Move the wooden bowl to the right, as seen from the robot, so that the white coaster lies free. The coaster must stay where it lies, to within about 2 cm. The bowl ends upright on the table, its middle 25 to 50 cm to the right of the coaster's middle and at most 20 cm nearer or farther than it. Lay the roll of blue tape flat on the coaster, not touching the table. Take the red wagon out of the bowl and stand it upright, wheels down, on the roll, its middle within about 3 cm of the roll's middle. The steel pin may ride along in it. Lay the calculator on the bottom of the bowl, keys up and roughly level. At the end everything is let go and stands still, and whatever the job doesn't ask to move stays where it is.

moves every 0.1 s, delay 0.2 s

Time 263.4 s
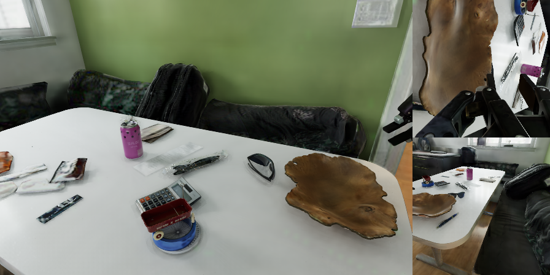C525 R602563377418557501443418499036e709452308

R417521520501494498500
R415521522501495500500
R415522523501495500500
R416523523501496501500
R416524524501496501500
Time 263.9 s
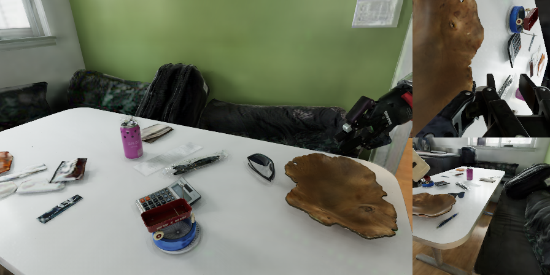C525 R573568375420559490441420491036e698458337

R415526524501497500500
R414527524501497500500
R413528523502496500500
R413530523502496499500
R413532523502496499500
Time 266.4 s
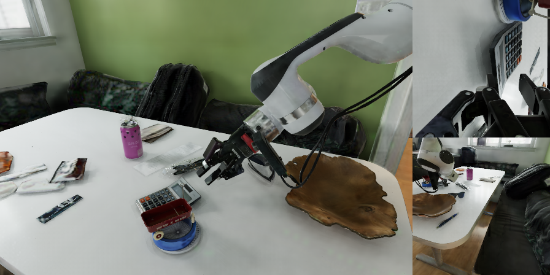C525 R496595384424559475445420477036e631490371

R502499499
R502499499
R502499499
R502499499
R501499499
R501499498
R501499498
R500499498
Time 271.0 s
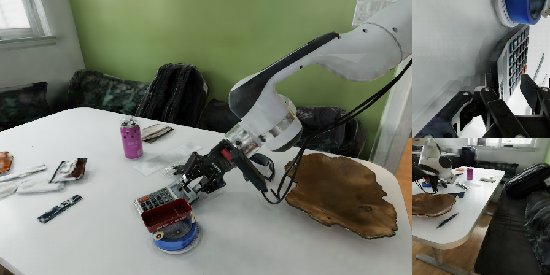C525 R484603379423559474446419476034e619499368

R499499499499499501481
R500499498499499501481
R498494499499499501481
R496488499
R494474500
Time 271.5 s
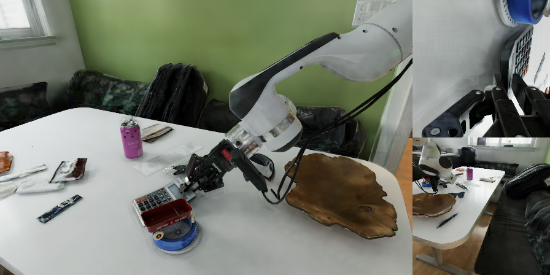C525 R484603380424559475446420476019e619499368

R493463500
R495448500499499499483
R499438500500499498485
R504434498500498498487
R508433494500498498488
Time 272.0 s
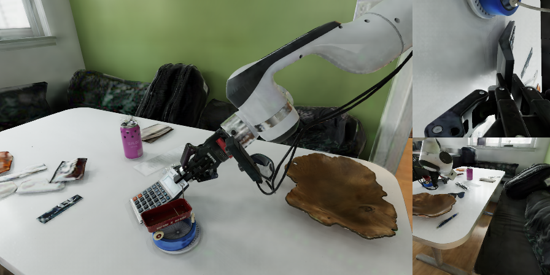C525 R479593381422557475447418478013e619495367

R511445491500498498488
R514459490499498497490
R515476490499498497490
R514487491498498498490
R513494492
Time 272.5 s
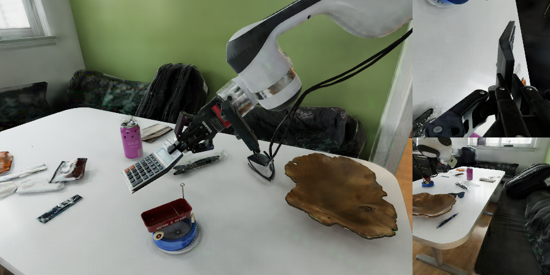C525 R478574382422558476447419476012e620482364

R512496493
R511495493
R509494493
R508493494
R506493496
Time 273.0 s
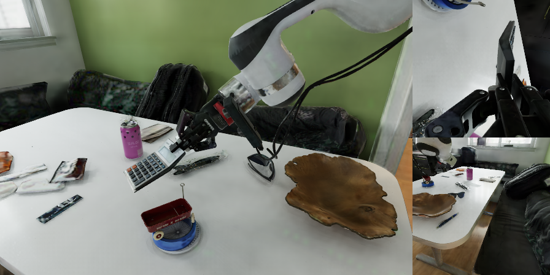C525 R479573381423558474446419477012e621479364

R503495497
R501497498
hold
hold
R498501501
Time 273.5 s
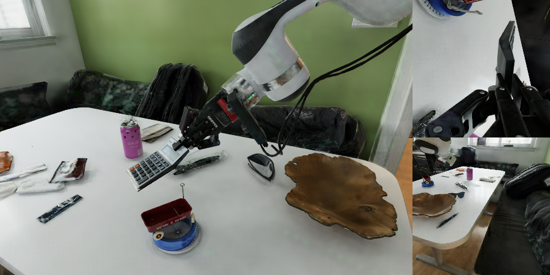C525 R481571380424559473446419477012e623476363

R498501502
R498501502
R498501502
R498501502
R498501501
R498501501
R498501501
R498501501
R498501501
R498500501
R498500502
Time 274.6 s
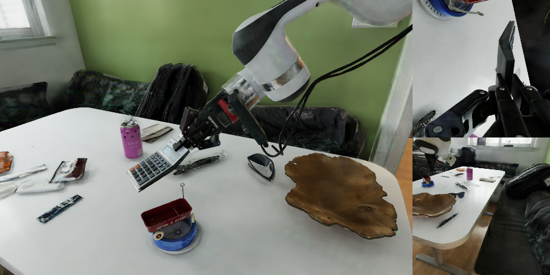C525 R482571380424559473446419476012e623476363

R498499501
hold
hold
hold
hold
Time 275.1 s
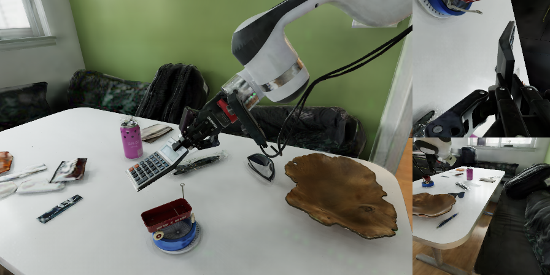C525 R481571380423558473446419477012e623477363

hold
R502496500
R504492501
R512481501500499500490
R520471501
R538466500500496499490
R554465497501495499490
R573478496501494498490
R585491494501493497490
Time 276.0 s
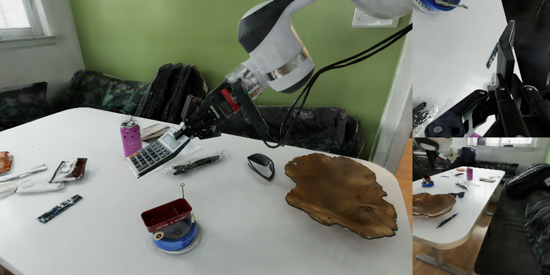C525 R484563382421555472450417477012e629474364

R592505493500493497490
R594513491500493497490
R593515490500493497490
R591515489500493498490
R590515490500492497490
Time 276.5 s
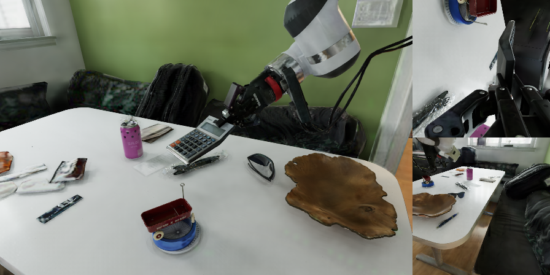C525 R511559386422553467453416474012e651466363

R589515490500492497490e543475474
R589515491500492497490
R589515491501492496490
R590517491501492496490
R590519492501492495490
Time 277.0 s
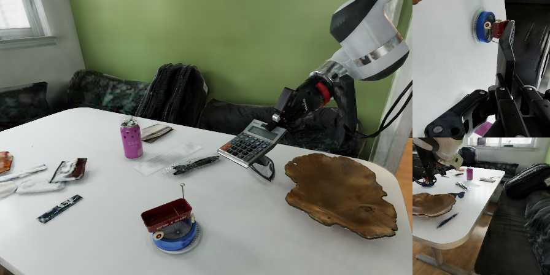C525 R538563387422550462459413472012e670463360

R590522492500492495490
R588525492500492495490
R582530492499493496490
R576534491499494496490
R563533491499495496490
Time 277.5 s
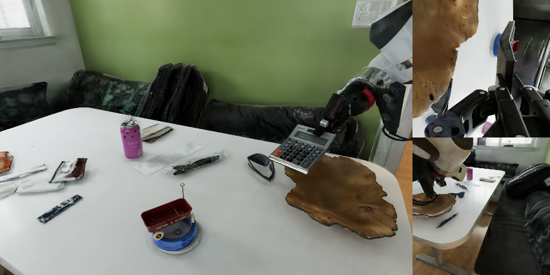C525 R571568389425549456462413467012e685460351

R551530493499496496490
R532524494499496497490
R519520495499497498490
R510513495498497498490
R506509495498497498490e494501505
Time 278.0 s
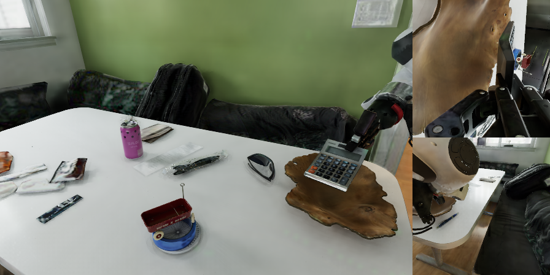C525 R591579388427551454462414466012e690462349

R505507495498498498490
R505506496498498498490
R505504496498498498490
R506504496498499498490
R506503497
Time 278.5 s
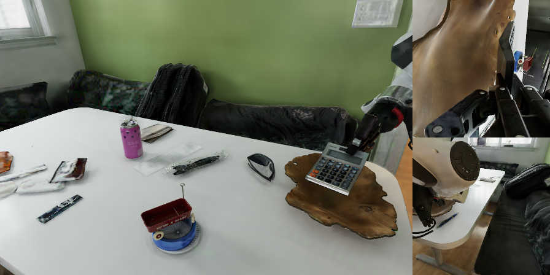C525 R591581388427550453463414465012e690463350

R505502497
R503501498
R502500499
hold
hold
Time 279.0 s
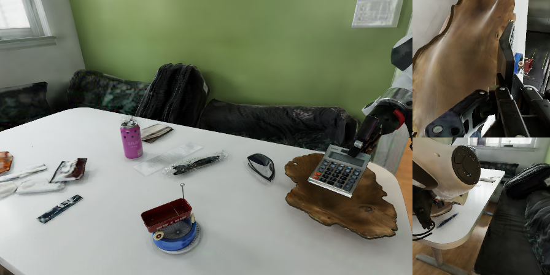C525 R592582387428550452463414466012e690464351

R502500499
R502500499
hold
hold
hold
hold
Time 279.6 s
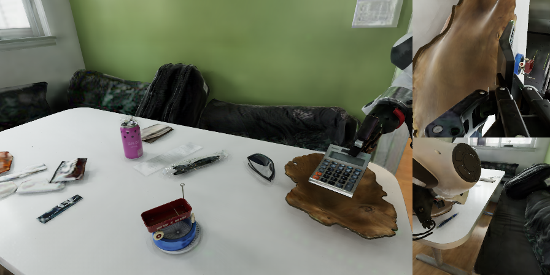C525 R593582387428551452462414466012e689463351

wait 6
R500503500500499502490
R500506500500499503490
R500512500500498505490
R499517501500498507490
R497517503500499507490
R495516505500499507490
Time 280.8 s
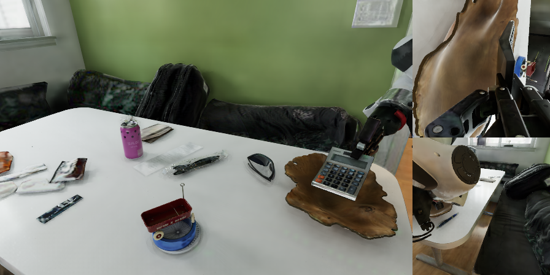C525 R594584386429551451461414466012e689463351

R494511506501500507490
R493507506501500506490
R493504506501500505490
R494503507502500505490
R494505506503500502514
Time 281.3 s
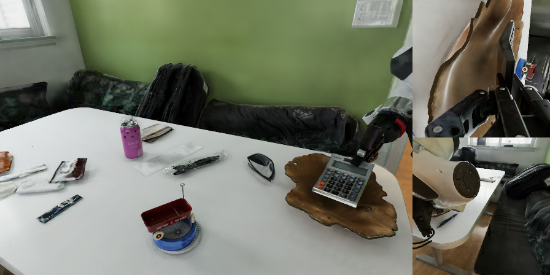C525 R595587385428549450463413467012e690467353

R494507506504500500500
R494512505506500495509
R494516505509501490500
R495518503510501487500
R497518499510501484500
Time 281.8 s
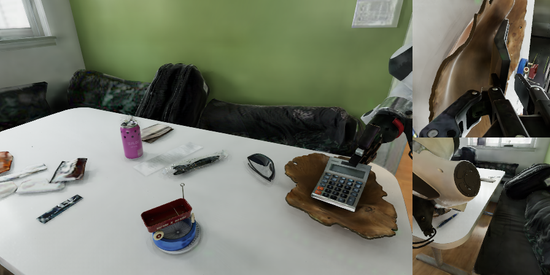C525 R594588386429550451463414465025e690467353

R500515497509501484507
R503512497508501485507
R505508497506501489505
R506506498504501492500
R510503501503502492500
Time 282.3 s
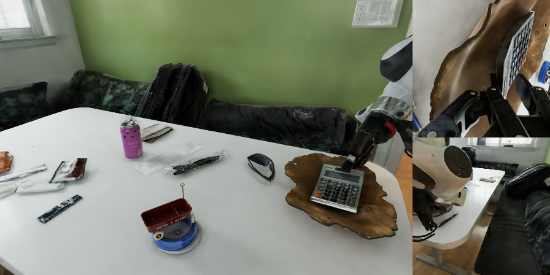C525 R591594387437564457452424456028e683463354

R512502504504503491500
R516500508505504488507
R518498510506505485507
R519487509506504485517
R519478508506504486511
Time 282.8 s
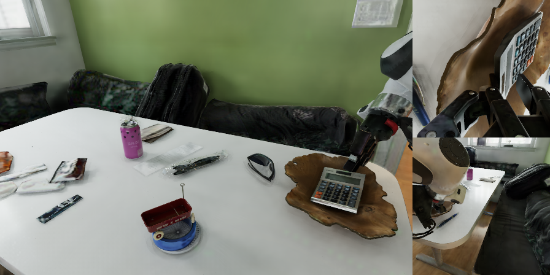C525 R593594388440569460447428455030e680459353

R519461508506503487529
R518447507505504488520
R518442503504504489535
R520442501503504490525
R518457498502503491522
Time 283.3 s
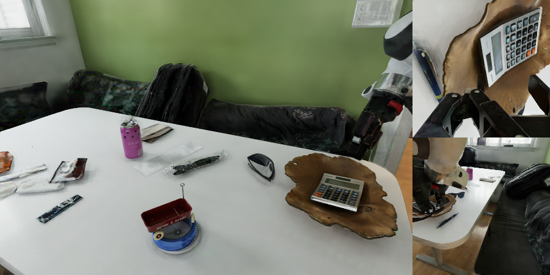C525 R598583394449580467436440452062e673447343

R515470496501503493512e464472462
R510484495500502495500e474483476
R506492495500502498500
R503497496
R501499497
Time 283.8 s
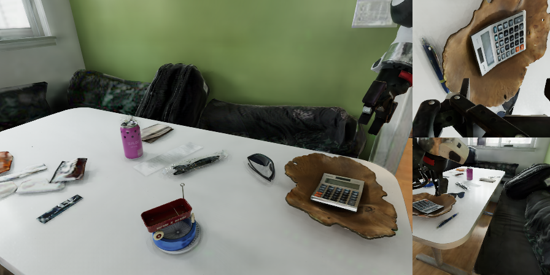C525 R602569395456584469430446452088e663436330

R500499498
hold
hold
R502499500
R502499500
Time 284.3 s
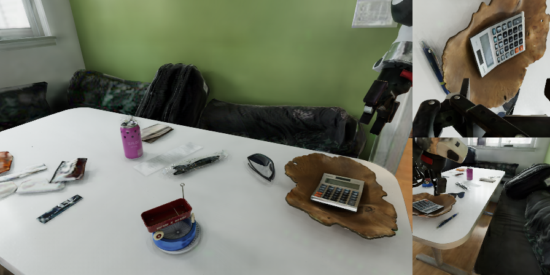C525 R602569394456584469430446453088e661435328

hold
hold
hold
hold
hold
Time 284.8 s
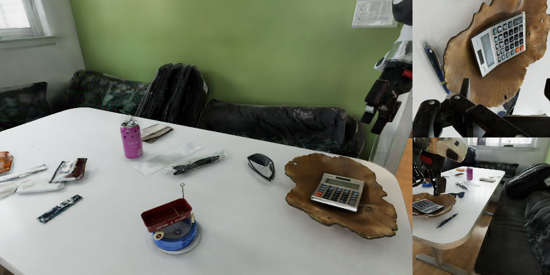C525 R603568394456585470430447453088e661435328

R495503496501500499490
R492506492502499498490
R482513480505497494470
R474520472509495490478
R462530459515492483460
R455536449519490477465
R451538443522489473460
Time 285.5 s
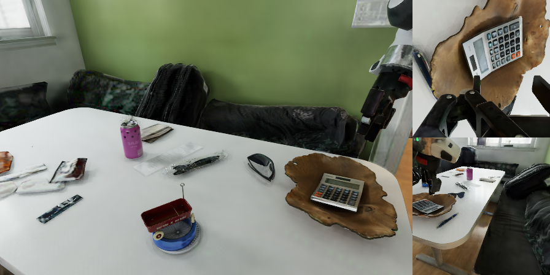C525 R597572387459587471430450448060e657434326

R451537441524488472461
R455533450522490477464
R458529459519492483473
R466523472514496490483
R473519482509499496493
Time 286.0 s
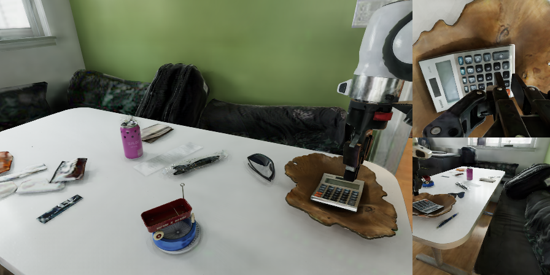C525 R580585365493599490431488428012e641432321

R481514491504500500500
R486511497
R488509500499501503500
R488508500499501503500
R487508499499501503500
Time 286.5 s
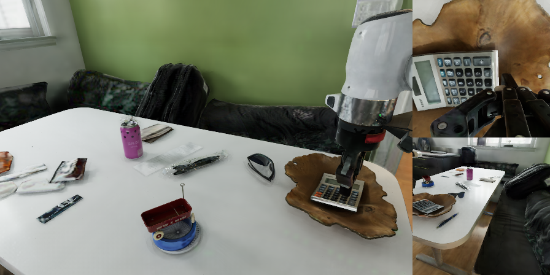C525 R576589359503600501434502425000e634434321

R488507497499501503500
R491505497
R495503498
hold
hold
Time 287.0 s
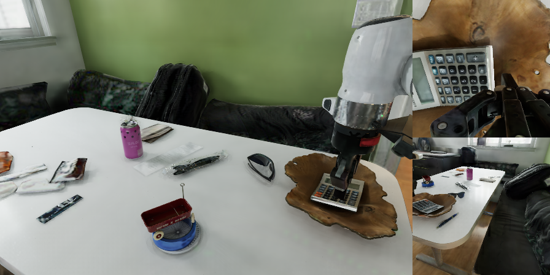C525 R573591358500600500433500426000e634435325

R501498501
R501498501
R501498501
R502498501
R502498500
R502498500
R502498500
R502498500
R502498500
R502499500
R502499499
R502500499
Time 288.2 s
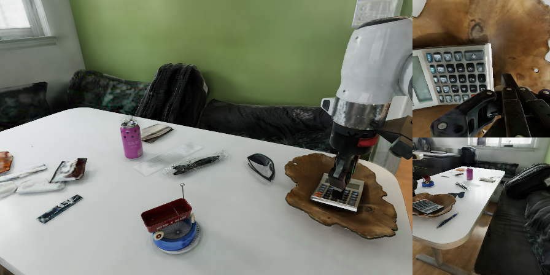C525 R572591359499600500433500426000e634435325

R502500498
R501500498
hold
hold
hold
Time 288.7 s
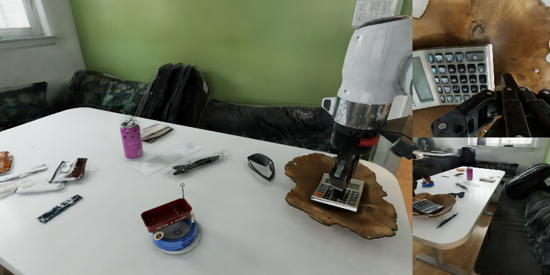C525 R573591359500600500433500426000e634435325

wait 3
R500506500
R499512500
R498521500
R496530499
R494532499
R493531500497501501500
R492524501497501501500
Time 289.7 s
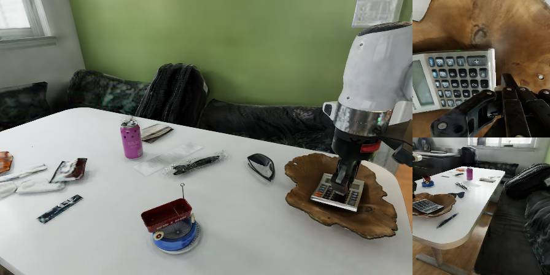C525 R574594358501600503433503426000e632436327

R492517503497500502500
R493513506
R495511509
R497511513
R498511515
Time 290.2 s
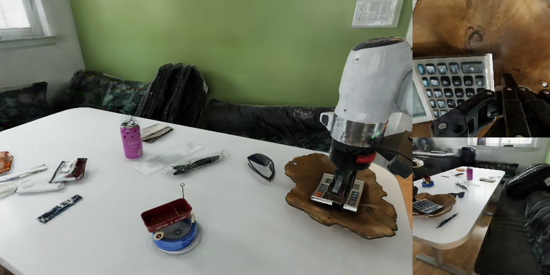C525 R573599358501600501433501426000e630440332

R498512516
R499513517
R500513516
R501513516
R501513512
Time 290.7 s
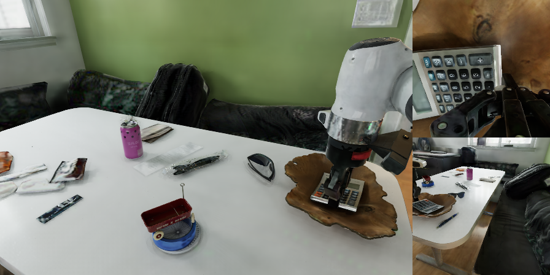C525 R572599361500600501432501427000e630440333

R501512509
R501512506
R501512505
R501507502
R500503500
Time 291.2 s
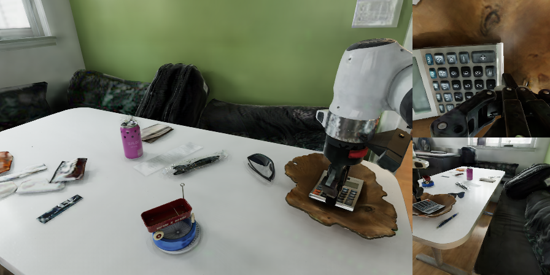C525 R572600364500600501432501427000e630441335

R500490498
R500477497
R502459497499499499536
R507444498500499498536
R511438499502499496540
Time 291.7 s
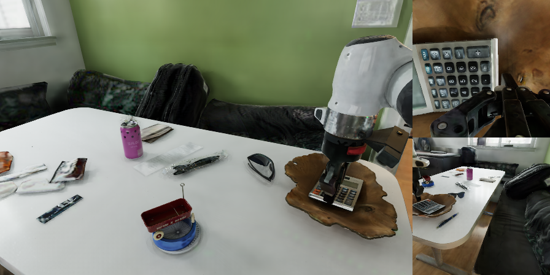C525 R570597364497600499432497426001e632440333

R516439499503498495540
R518453499503498495540
R518465499503498495540
R516480499503499496540
R513490499501499497540
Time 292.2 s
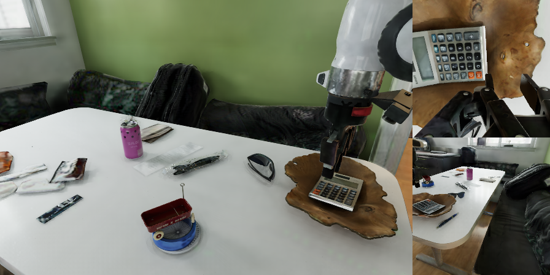C525 R568579364496600498432496427039e635431314

R510496498500499498530
R507498498499499498521
R505499498499499499512
R504498499
R503498499
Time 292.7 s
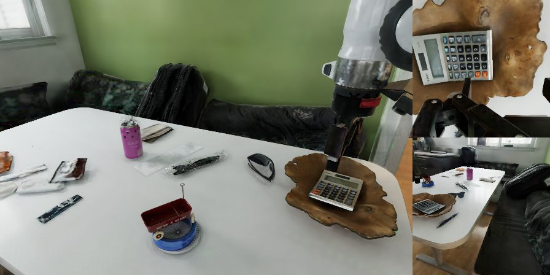C525 R571574364499600501433500426085e633429303

R502498500
hold
hold
hold
hold
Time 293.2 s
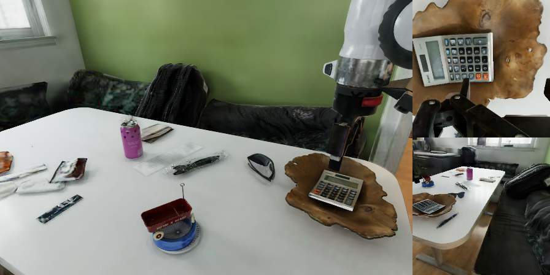C525 R572573363500600500433500426088e633429302

hold
hold
hold
hold
hold
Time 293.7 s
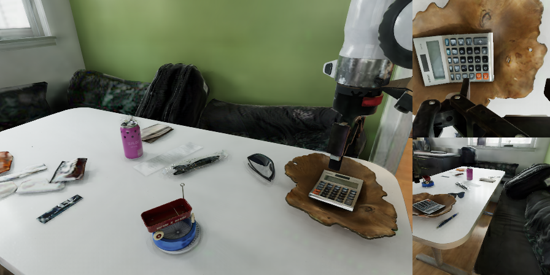C525 R572573363500600500433500426088e633429302

hold
hold
hold
hold
hold
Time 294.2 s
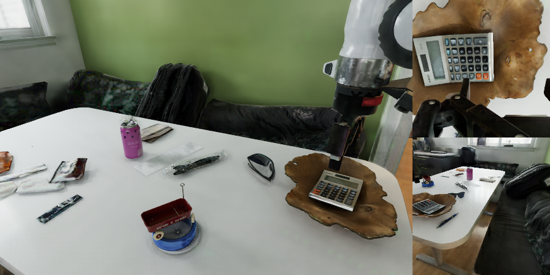C525 R572573363500600500433500426088e633429302

hold
hold
hold
hold
hold
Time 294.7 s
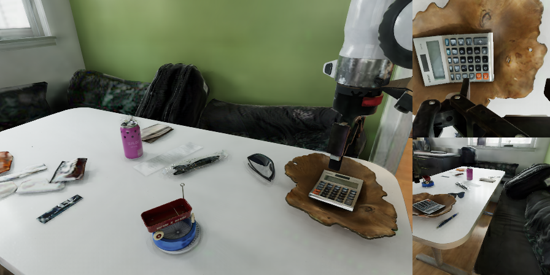C525 R572573363500600500433500426088e633429302

done
